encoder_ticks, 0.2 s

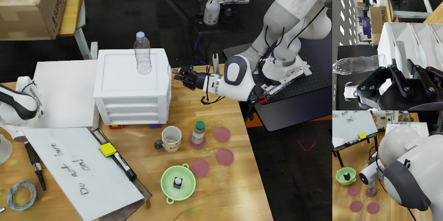R joints 56 13 -35 -134 -94 120 53, 601 14 293, 65 -72 -24, -16 18 -97, 29. Camera 888 728 1255, -16 -49 -86, -95 32 0
2681,2195,1648,528,978,3416,2650,29

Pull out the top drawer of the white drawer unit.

2666,2219,1635,545,966,3443,2656,28
